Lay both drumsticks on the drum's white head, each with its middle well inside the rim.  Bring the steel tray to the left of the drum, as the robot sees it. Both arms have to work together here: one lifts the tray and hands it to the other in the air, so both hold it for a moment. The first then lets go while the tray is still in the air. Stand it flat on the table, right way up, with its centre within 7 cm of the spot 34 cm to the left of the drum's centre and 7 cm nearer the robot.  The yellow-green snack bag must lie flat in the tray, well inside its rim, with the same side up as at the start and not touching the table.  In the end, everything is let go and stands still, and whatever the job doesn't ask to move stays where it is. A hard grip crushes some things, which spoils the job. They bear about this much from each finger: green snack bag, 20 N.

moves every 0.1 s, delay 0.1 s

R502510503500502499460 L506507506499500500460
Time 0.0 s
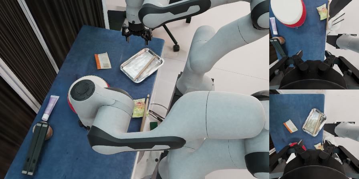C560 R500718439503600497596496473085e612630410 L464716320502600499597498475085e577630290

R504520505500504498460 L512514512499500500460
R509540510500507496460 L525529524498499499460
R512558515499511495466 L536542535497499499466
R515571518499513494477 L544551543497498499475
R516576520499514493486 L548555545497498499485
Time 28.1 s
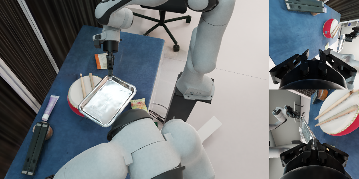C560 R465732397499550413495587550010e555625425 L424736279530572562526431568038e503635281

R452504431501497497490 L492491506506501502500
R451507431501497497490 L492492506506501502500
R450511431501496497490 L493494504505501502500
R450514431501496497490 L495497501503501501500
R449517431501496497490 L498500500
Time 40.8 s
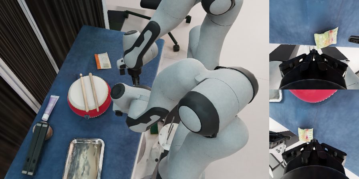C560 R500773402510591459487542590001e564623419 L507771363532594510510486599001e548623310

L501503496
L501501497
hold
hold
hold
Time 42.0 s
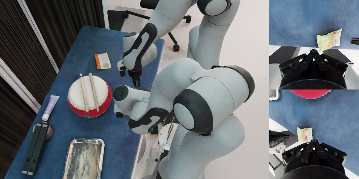C560 R501776401511590459490543590001e560624418 L507775361528596508511488599001e545623312

R496516499500500503499 L500517501501502497499
R496515499500500503499 L500516501501503497499
R497514499500500503499 L499515502501503497499
R497513500501499503499 L498514503501503498499
R497512500501499503499 L497513503501503498499
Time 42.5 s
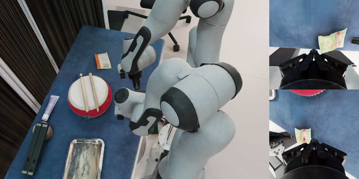C560 R501781401511590458491543590001e554625418 L507780360528596508511489599001e538624314

R497512500501499503499 L497512503501503498499
R497509500501500504499 L497510503502503498499
R497507500501500504499 L497508504502503498499
R497505501501499503499 L497506504502503497499
R497504501501499503499 L497505504501503497499
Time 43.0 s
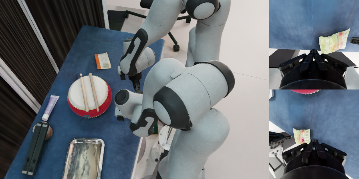C560 R501783400511590458491543590001e551626417 L508782360528596508511488599001e534624315

R497503501501499503499 L497504504501503498499
R497503501501499503499 L497504503501503498499
R498503501 L497504503501502498499
R499502501 L498503501
R500502501 L499502501
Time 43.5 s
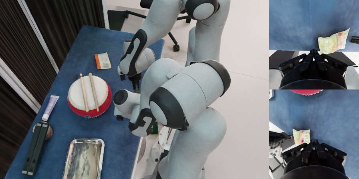C560 R501784400510590458489543590001e550627417 L507783361529595509512487598001e532625316

hold
hold
hold
hold
hold
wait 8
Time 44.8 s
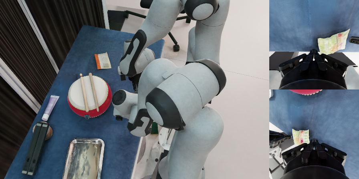C560 R501784400509591459489542590001e549627417 L507783361530595509513487598001e530625316

hold
L501500498
L501500498
hold
hold
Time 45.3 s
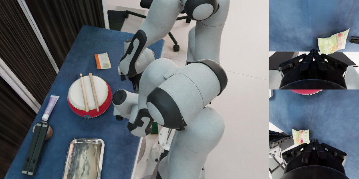C560 R501784400509591459489542590001e549627417 L507783361530595509513487598001e530625316

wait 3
R500499498 L500500503
R501499495 L500500505
R501499493 L500500508
R501499491 L499500510
R501499490 L498501512
R501499490 L498501514
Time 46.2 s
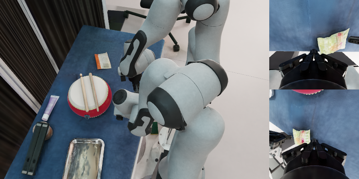C560 R501784399509590458489542590001e550627416 L507783362530595508513487598001e530625316

R501499490 L498501514
R501499490 L498502514
R501499491 L499503512
R501499492 L499504511
R501499494 L499504511
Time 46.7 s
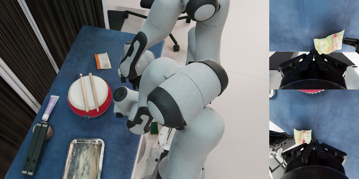C560 R501784397509590458488543590001e550627415 L506782364529595508514488598001e531625316

R501499494 L499503511
R501499494 L499503511
R501499494 L499503511
R501497494 L499501511
R501494494 L499498511
R499488494 L496492509
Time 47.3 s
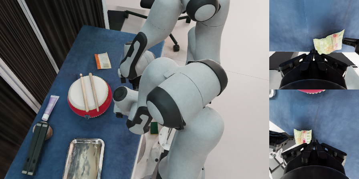C560 R501784396509590458488543590001e550627415 L506783364529595508513488598001e531625316

R497482492 L494486508
R493473490 L489475506
R490465488 L484466503
R491462486 L482462501
R492461485 L481461499
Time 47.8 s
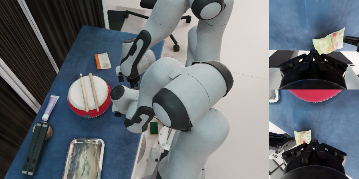C560 R497779396507591460488541591001e555625416 L505778364531595508513488598001e535624315

R498471488498500497499 L485470501
R503481491498500497499 L489479504
R507490493498500496499 L493487506
R509495493499500496499 L495493507
R511497493499500495499 L496495507
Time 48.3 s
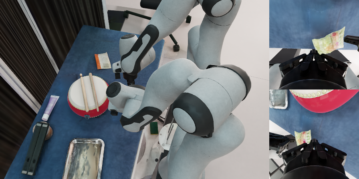C560 R493771394505591459488541590001e562623417 L501771362530595508513488598001e544623311

R511497493499499495499 L496495507
R511497493499499495499 L496495507
R510497493499499495499 L496495507
R507496482499500496499 L492494497501501500499
R503496470499501496499 L488493486
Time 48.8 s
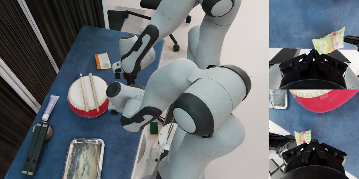C560 R493771394505591459488541590001e562623417 L501771362530595507513488598001e545623311

R499495456499502496499 L483493473501502500499
R495494446499503496499 L479492463502504500499
R495496452499503497499 L481492468502504500499
R493498452499503497499 L481491468502504500499
R491500452499504497499 L482490468502504500499
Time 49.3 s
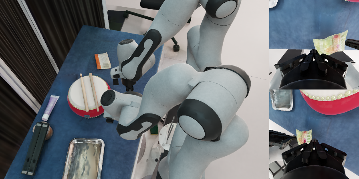C560 R492769382505591459490542590001e562623415 L497771351531595506515489598001e546623309

R491501458499503497499 L485491474502504500499
R489502454500504497499 L484491470502504500499
R488502451500504497499 L484491467502505500499
R490502456500504497499 L486492473502504500499
R489502453500504498499 L486492469502504500499
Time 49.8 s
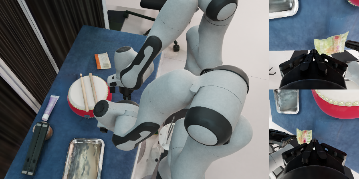C560 R488767370505591458493542591001e560624412 L491769338531595505518489598001e547622307

R488502450500504498499 L485492467502505500499
R489502456499504498499 L488492472502504500499
R488502452499504498499 L486492469502504500499
R486502450499504498499 L485492466502505499499
R488502456500504498499 L487493472502504499499
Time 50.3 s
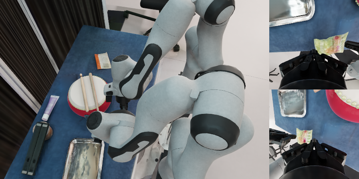C560 R485767357504591458496542591001e556626408 L486768325530595504521489597001e547622306

R484502454500504498499 L483493470502504499499
R480502453500504498499 L479493470502505499499
R481502460500503498499 L481494476502505498499
R475503460500503499499 L476495476503504498499
R470504460 L471497477503504497499
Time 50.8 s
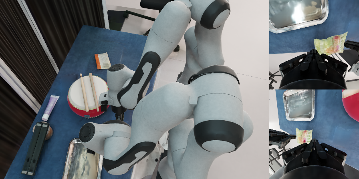C560 R480765344502590457500543590001e551628404 L480766312529596503525490596001e546622304

R472504465 L474499482503503497499
R467505466 L469501483503502496499
R462505467 L465502484503502496499
R466505471 L469503489502502496499
R461505473 L465503490503502496499
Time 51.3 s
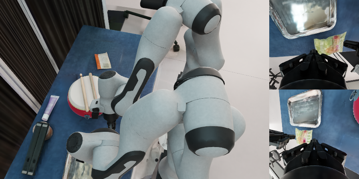C560 R470765335501590457501543590001e543632401 L469765302528596502526490596001e538622302

R457506474 L462504491503502496499
R463505477 L467504495503502496499
R460505476500500497499 L464505494503502496499
R458505476501500497499 L461505493503502496499
R464504478501500497499 L467505496503502496499
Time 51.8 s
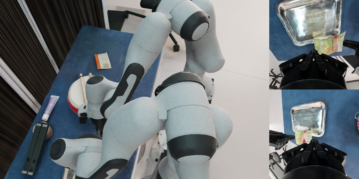C560 R457766329500590457501543590001e535637398 L456765297528596502526490596001e527624299

R460504477 L463505495503502496499
R457505476 L460506494503502496499
R463504478 L466505496503502496499
R463513479 L466515496503502496499
R464523479 L467524497503502496499
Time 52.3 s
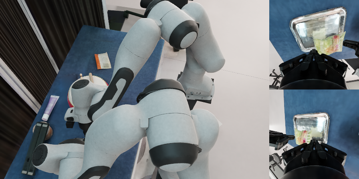C560 R444766325501590457502543590001e528643395 L443765292528596502526490596001e516627296

R473532482 L476533500503502496499
R481538485 L485539503503502497499
R488535488 L492537506503502498499
R491529490 L495533508503502499499
R492520491 L496524508503501499499
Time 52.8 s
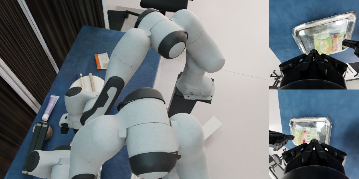C560 R438776322503591458503542591001e520652392 L437775290530595502526489596001e505632293

R491513491 L495517508
R492507495 L495510504
R492503499 L496507499
R492501504 L497505495
R492500508 L498504491
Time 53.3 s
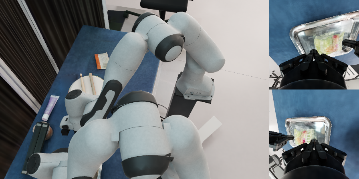C560 R437781322504591458504542591001e518655391 L437779289531595503526489596001e501634292

R492491511502499502499 L498494490
R493482513505500502499 L498485489
R493462516511500502540 L499465487502502500540
R495444520517500501540 L501446486502502499540
R499430525521501500540 L503431481502501499540
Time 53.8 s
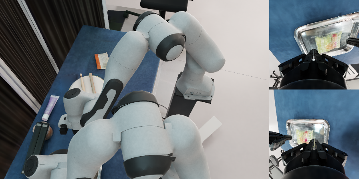C560 R435777324502593462502538593009e520653391 L436775287531595503527489596009e503633292

R500423529523502500536 L504424477502501500536
R501424535524503501527 L505424474503501500528
R501428540525503501518 L507427472503501500519
R500443539521503500508 L507441477503501500510
R499455535518503500500 L506453482504501499500
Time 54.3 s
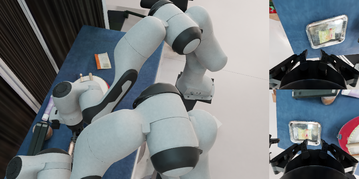C560 R435750331501599486500514599050e531642391 L435749278530595501527490596050e517627294

R497475527513503500500 L506473490504501499500
R497489521509503500500 L505488496504501498500
R497498517507503500500 L504498499504501498500
R497501515506503500500 L504501501504501498500
R497501515505503500500 L503501501504501498500
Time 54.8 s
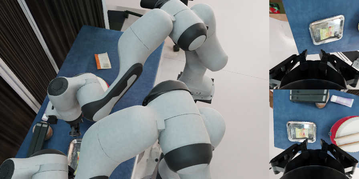C560 R436741335500600495500505600050e535639392 L436740274530595501527490596051e522625294

R496501514505503500500 L503501501504501498500
R497501512504502500500 L502501501503500499500
R497500507
R498500502
L498500501
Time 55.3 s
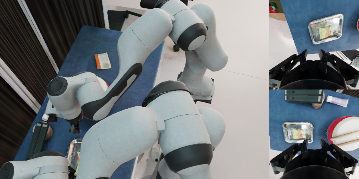C560 R435741339500600500503500600050e535639392 L437740274531595504527487595051e522625294

L498500501
hold
hold
hold
hold
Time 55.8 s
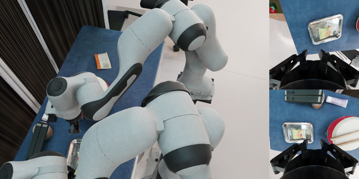C560 R435741338500600500503500600050e535639392 L437740274531595504528487595051e522625294

hold
hold
hold
hold
hold
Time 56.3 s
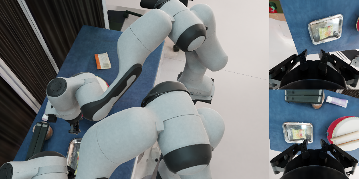C560 R435741338500600500503500600050e535639392 L437740274531595504527487595051e522625294

hold
hold
hold
hold
hold
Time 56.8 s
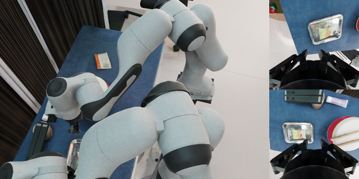C560 R435741338500600500503500600050e535639392 L437740274531595504527487595051e522625294

hold
hold
hold
hold
hold
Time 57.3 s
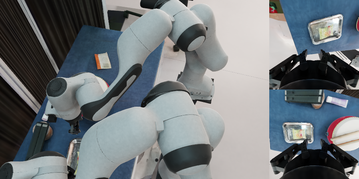C560 R435741338500600500503500600050e535639392 L437740274531595504527487595051e522625294

done
